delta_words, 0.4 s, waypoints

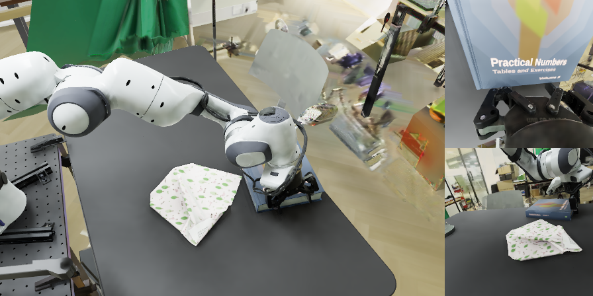R 212 889 611, 26 96 -10, 94 -23 26, 88. Camera 909, 0 72 69, 100 0 0

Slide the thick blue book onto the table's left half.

R right 8 down 2 away 65 tipnear 3 ccw 11 tipright 2 close 1
